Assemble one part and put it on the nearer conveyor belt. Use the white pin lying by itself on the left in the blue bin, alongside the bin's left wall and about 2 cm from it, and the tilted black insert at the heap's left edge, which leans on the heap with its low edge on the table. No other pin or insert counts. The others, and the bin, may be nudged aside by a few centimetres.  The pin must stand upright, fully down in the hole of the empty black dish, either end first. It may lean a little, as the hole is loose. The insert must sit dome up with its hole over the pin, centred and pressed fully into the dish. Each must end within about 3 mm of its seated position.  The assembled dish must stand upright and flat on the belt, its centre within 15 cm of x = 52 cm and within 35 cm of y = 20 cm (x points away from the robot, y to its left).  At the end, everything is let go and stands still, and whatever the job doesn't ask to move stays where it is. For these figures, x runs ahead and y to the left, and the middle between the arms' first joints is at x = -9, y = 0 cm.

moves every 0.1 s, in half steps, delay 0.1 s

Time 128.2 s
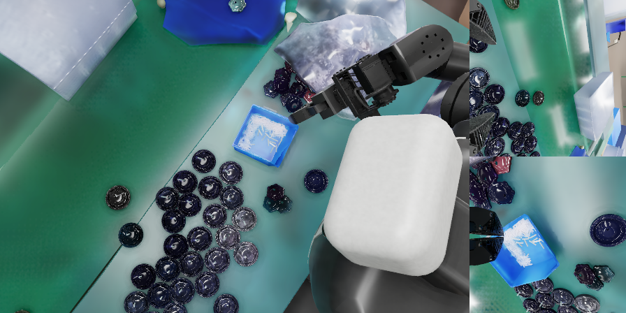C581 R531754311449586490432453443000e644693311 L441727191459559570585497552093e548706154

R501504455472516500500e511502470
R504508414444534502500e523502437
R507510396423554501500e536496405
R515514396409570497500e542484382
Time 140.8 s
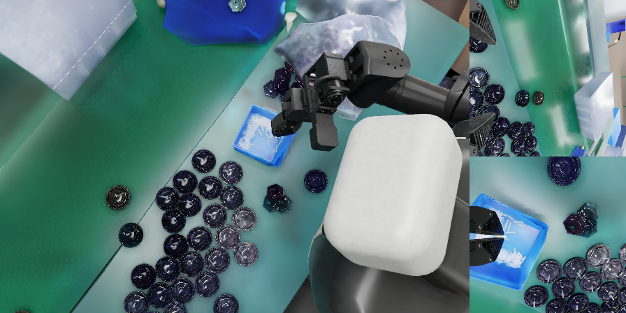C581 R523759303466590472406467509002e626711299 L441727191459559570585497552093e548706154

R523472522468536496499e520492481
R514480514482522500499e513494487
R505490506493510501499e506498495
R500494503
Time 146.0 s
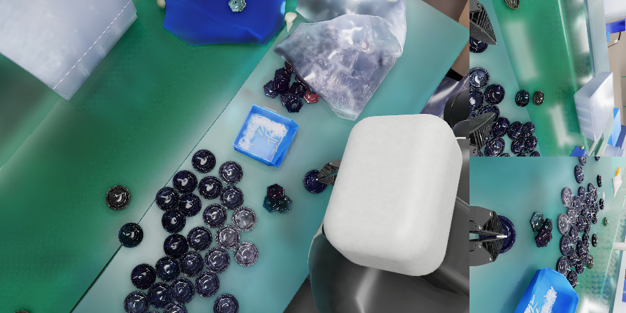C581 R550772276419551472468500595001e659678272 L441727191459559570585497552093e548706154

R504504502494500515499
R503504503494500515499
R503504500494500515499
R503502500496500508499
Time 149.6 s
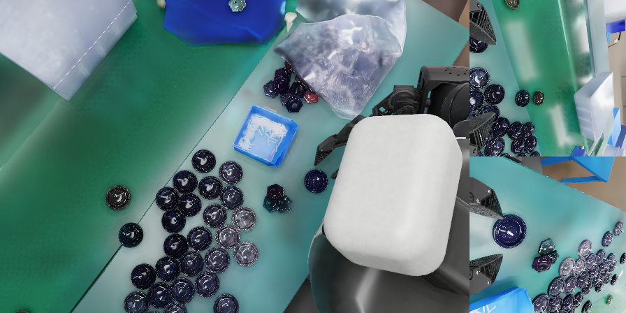C581 R553768286451575455414469540051e657684290 L441727191459559570585497552093e548706154

R497468606558468488500e494500546
R495472572537482495500e496500529
R494486531517494499500e499500511
R496498508
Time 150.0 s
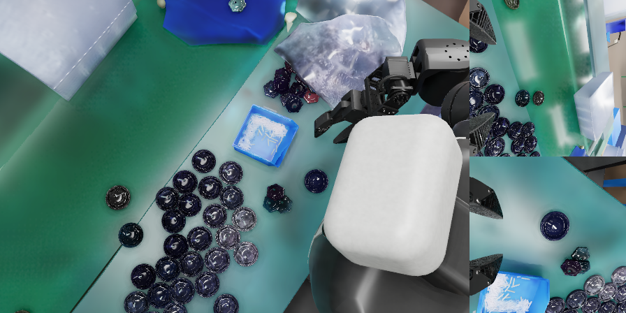C581 R553764301462588471408466518051e656684297 L441727191459559570585497552093e548706154

hold
hold
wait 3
R498504507502502496500e496508501
R490516526508506491500e480530498
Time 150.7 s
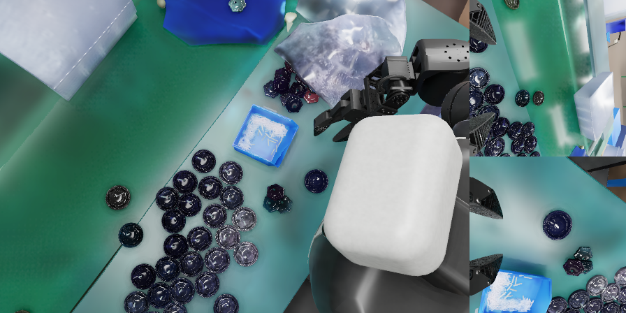C581 R553764302463588472407466518051e655685297 L441727191459559570585497552093e548706154

R474526547516512484500e462556495
R457524561522518479500e441576494
R440508563523524481500e425584497
R428488554520526486500e415580500
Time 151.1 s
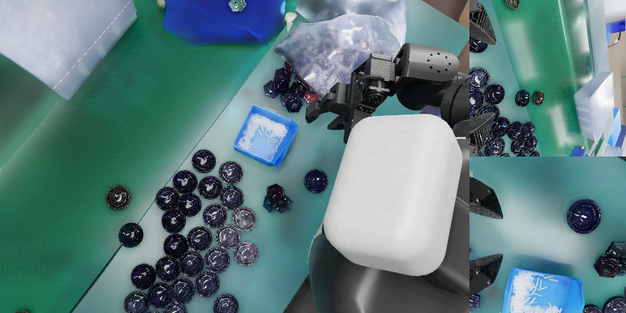C581 R548769314476597490406479526051e645696297 L441727191459559570585497552093e548706154

R425470538514524491500e416570505
R434466524509520495500e425554507
R455474511504512499500e450532505
R476488502e478512502
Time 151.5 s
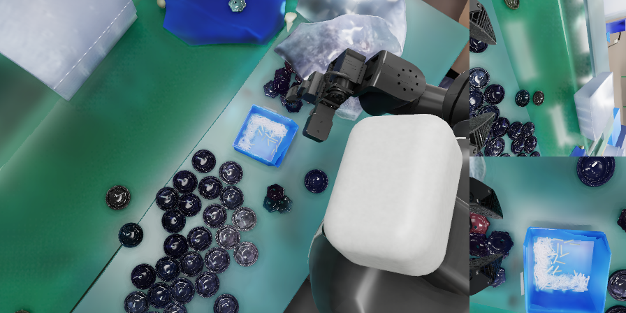C581 R538764320480598501409482537051e633707297 L441727191459559570585497552093e548706154

R493498501
hold
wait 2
R499522508500502503500e503498497
R497562528501508504500e505498493
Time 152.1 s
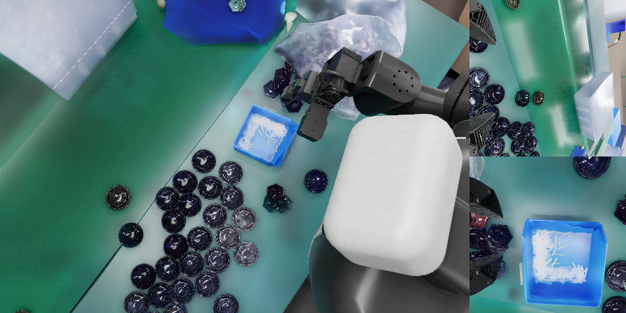C581 R535764321479598501410480538051e631709297 L441727191459559570585497552093e548706154

R506574532500510503500e505498493
R508544516497506500500e502498496
R505512503
hold
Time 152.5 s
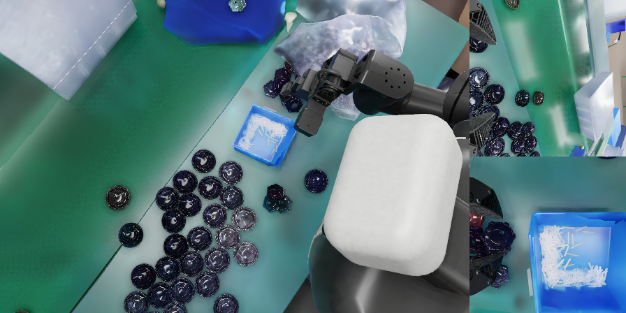C581 R536774325478597502412479543051e631708297 L441727191459559570585497552093e548706154

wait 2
R499500498500500500494
R499500498500500500494
R500500500500500500487
R500500500500500500487
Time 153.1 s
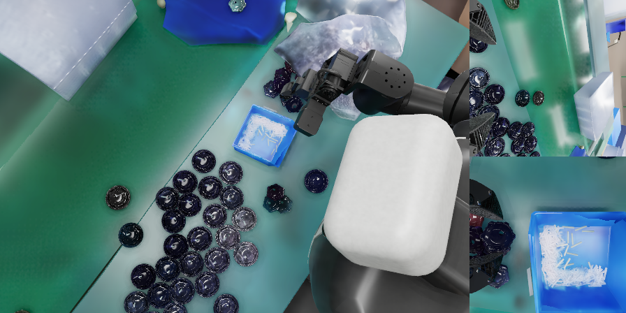C581 R535774325478597502412479543047e631708297 L441727191459559570585497552093e548706154

R500500500500500500487
R500500500500500500494
R500500500500500500494
R503488497500500500494
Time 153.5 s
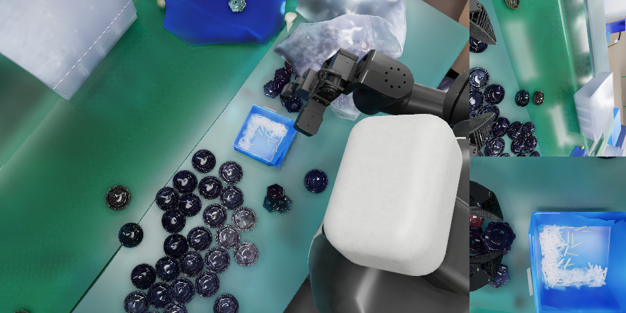C581 R535773325478597502412479543045e631708297 L441727191459559570585497552093e548706154

R503476495500500500504
R503470495
R505470496
R506470498
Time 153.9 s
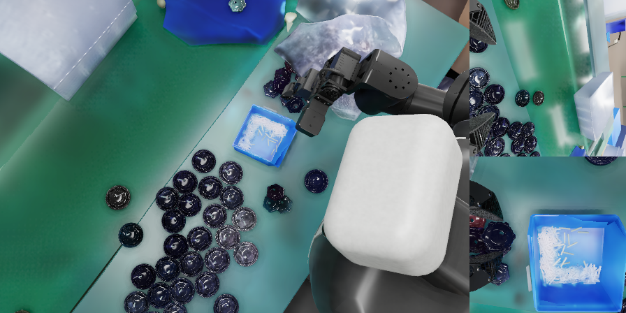C581 R536769324478597501412479543045e632708297 L441727191459559570585497552093e548706154

R504472499e510490515
R503472497e511490519
R504470492
R504468492
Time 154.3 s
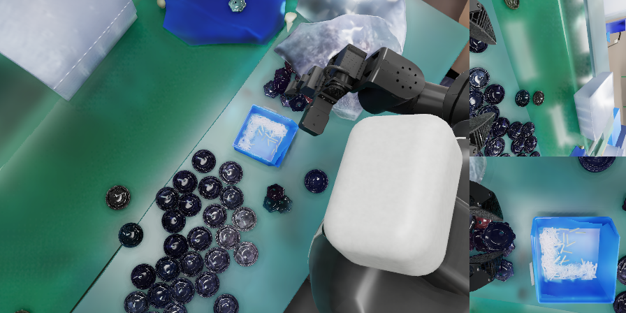C581 R537764323478598502412479543045e633707298 L441727191459559570585497552093e548706154

R503470495
R505470496
R503472497e510488525
R503484500e509488526
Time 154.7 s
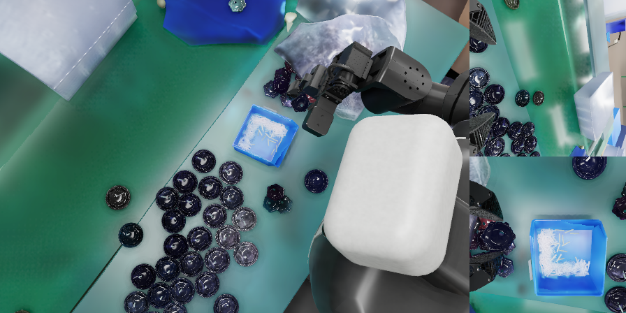C581 R538758322478598502412479543045e634706299 L441727191459559570585497552093e548706154

R500494500
hold
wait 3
R491496492501496502500e497500505
R471494475500482503500e487504519
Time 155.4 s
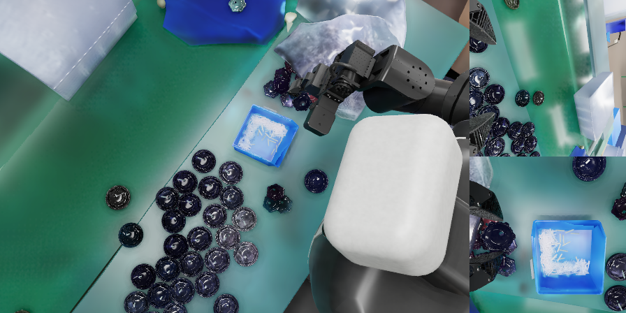C581 R538757322478598502412479542045e634705303 L441727191459559570585497552093e548706154

R449490451499462506500e472506539
R437488430499446506500e459506557
R438488416501434504500e446502570
R449490410505424503500e440496581
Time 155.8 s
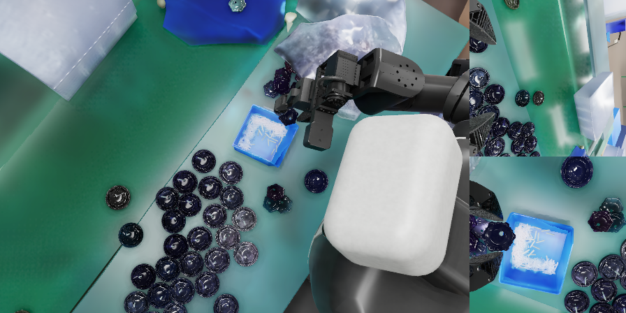C581 R528755310475597494404476515045e628705311 L441727191459559570585497552093e548706154

R471494412507418499500e436484589
R499502423509416495500e436472592
R525510446514418491500e440462591
R547518469513422487500e447452583
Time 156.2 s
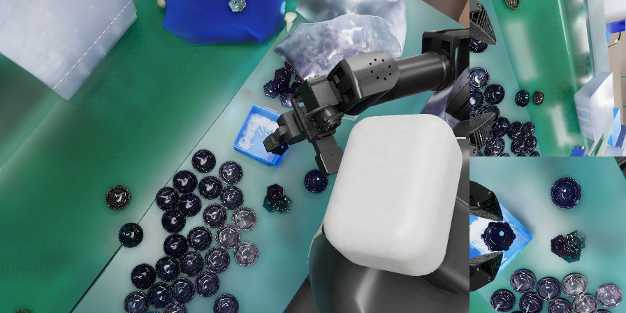C581 R525754292483597485412478458045e617702328 L441727191459559570585497552093e548706154

R562520493512430483500e454446577
R568518516512442483500e464444566
R568514529512452483500e475446554
R562510531507462484500e483452542
